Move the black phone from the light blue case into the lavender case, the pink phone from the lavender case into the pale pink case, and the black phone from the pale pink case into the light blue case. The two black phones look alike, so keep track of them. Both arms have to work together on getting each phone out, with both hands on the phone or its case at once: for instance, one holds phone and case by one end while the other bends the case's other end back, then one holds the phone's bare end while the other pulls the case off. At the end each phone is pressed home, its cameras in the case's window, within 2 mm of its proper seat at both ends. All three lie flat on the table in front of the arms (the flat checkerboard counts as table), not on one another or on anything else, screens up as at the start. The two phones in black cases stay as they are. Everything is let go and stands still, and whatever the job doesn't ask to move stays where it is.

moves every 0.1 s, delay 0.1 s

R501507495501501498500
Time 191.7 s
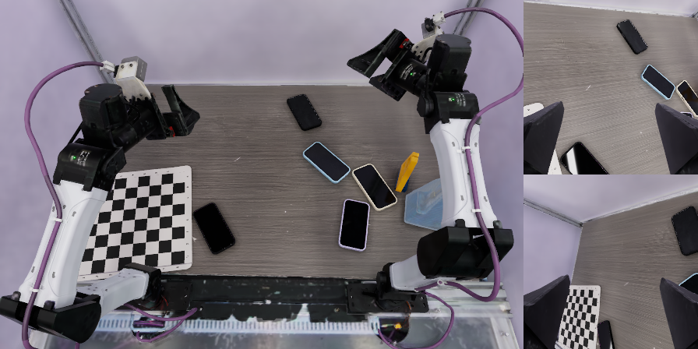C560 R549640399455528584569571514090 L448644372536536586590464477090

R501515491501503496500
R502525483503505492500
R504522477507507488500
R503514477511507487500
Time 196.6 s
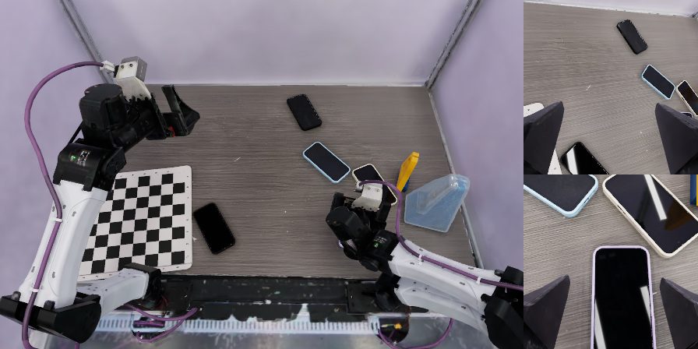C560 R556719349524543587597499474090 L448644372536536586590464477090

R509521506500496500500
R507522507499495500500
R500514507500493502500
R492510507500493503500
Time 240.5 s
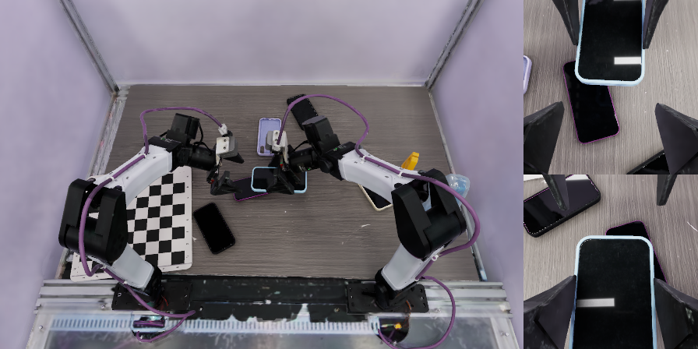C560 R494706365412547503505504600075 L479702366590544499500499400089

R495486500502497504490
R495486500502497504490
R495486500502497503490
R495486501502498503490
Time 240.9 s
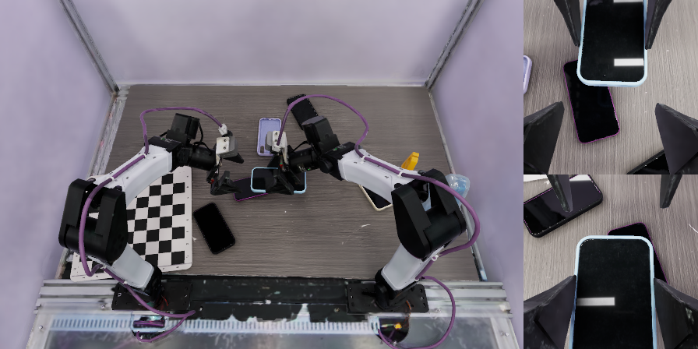C560 R494706364411546502504504600075 L479702366590544499500499400089

R496487502502498503490
R497491501
R499495500
hold
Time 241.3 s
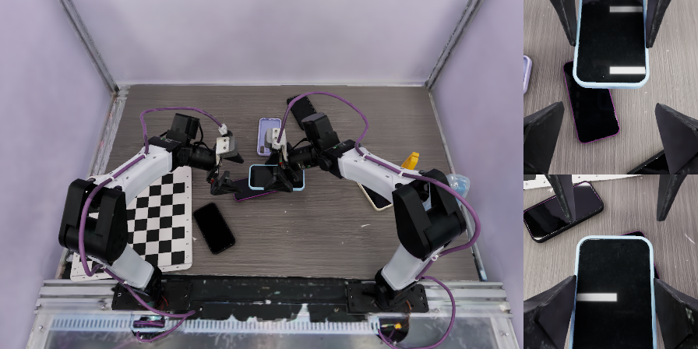C560 R492703365410543501502502600075 L479702366590544499500499400089

hold
hold
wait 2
L503500500
L507501500499500501500
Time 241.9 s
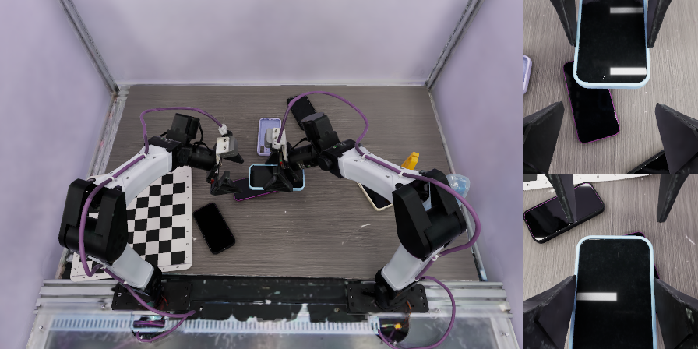C560 R492703365410543501502502600075 L479702366590544499500499400089

L510501500
L511502500
L511502501499500502500
L510502502
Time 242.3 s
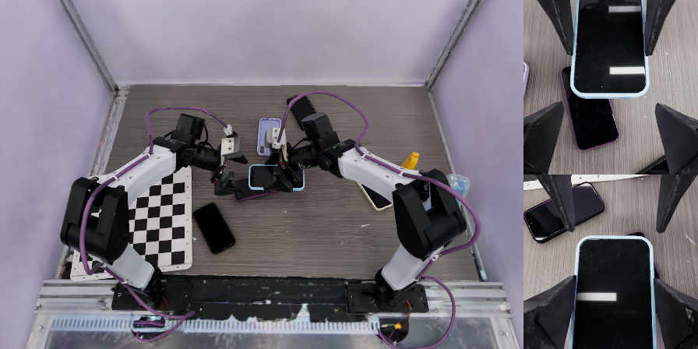C560 R492703365410544501502502600075 L482702365590545498498499400089

L512502502
L512502501
L511501501
L508500501
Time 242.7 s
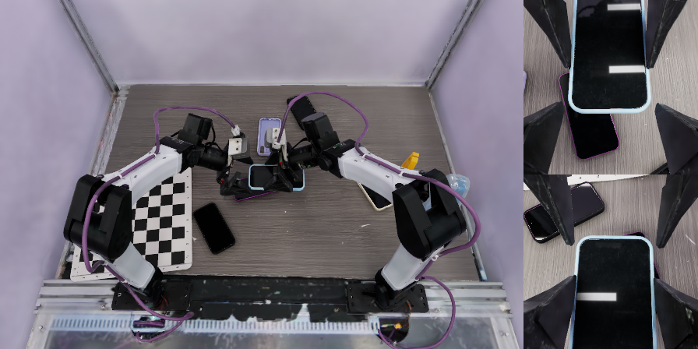C560 R492703365410544501502502600075 L487703365589546497497499400089

L507500502
L507501501
L508501501
L509501501
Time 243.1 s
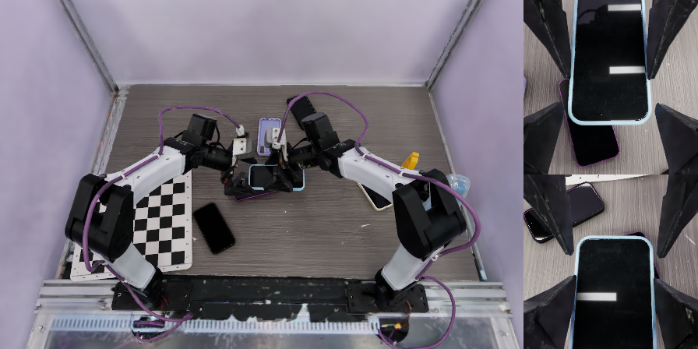C560 R492703365410544501502502600075 L489703365589546497498499400089

L506501501
L503500501
hold
hold
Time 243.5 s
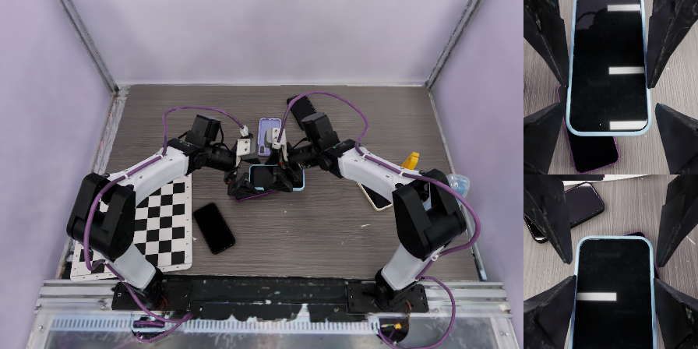C560 R492703365410543501502502600075 L491703365589546498498499400089

hold
hold
hold
L500500500500499500460
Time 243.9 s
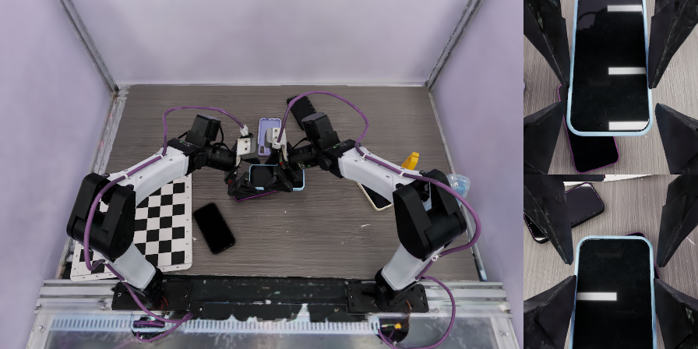C560 R492702365410543501502502600075 L491703365589546498499499400089

L500500500500500500460
L499500500500500500460
L499500500500500500460
L499500500500500500460
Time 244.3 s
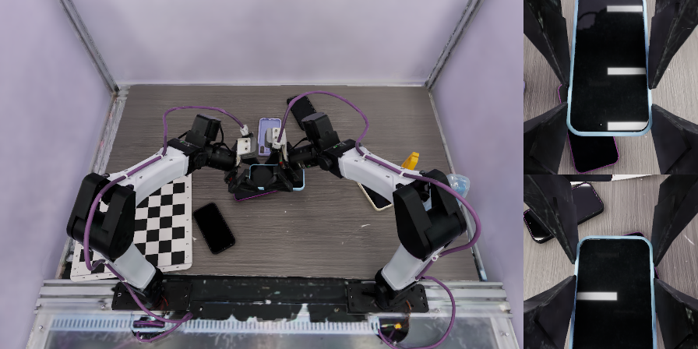C560 R492702365410543501502502600075 L491703365589546498499498400075

L500500500500500500460
R501500500499501506490 L499502500500500494490
R501499500499501513490 L499505500500500487490
R501499499499500520490 L499507499500500481490
R500496498499500525490 L499506498500501477490
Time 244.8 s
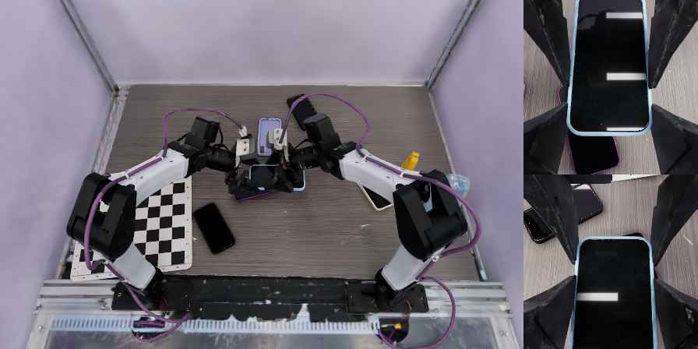C560 R493704364408538501502502600075 L491705365592540498499498400075

R500490500500499527490 L499503501501501475490
R500487502501499528490 L500501502501501475490
R500487502501499528490 L500502503502501475490
R499488501501498529490 L499503502502500476490
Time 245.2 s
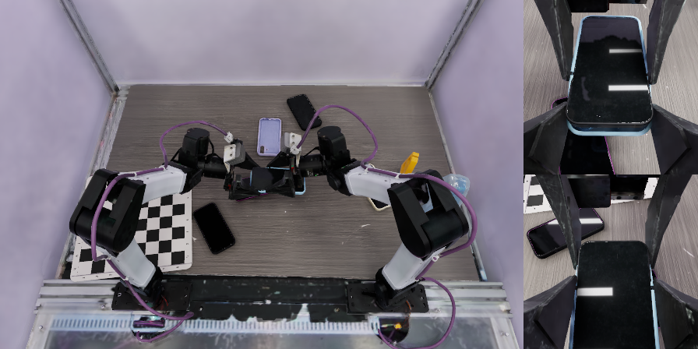C560 R494704365402518503504503600075 L491707365598518498499496400075

R498487500501498523490 L499500501503500482490
R498484498503498518490 L499496499504500488490
R498482496503498513490 L499493497505500492490
R498484495503498508490 L499494496505501496490
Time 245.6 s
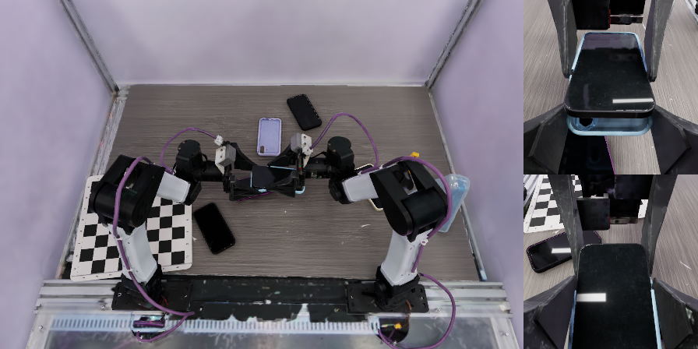C560 R494703366400502504504503600075 L491707366600503500500496400075

R498492494501499505490 L499501495503501498490
R498499493499499503490 L499506494
R498501493498499502490 L499509494
R498503493497499501490 L499510494
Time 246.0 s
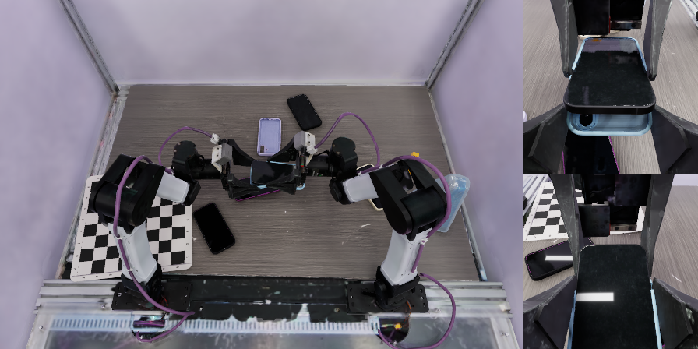C560 R494700366400498503503499600075 L490705367600500500500500400075

R498503494497499501490 L499511495
R498502495497499501490 L499509496
R499499497 L500506498
R499497498 L500504499
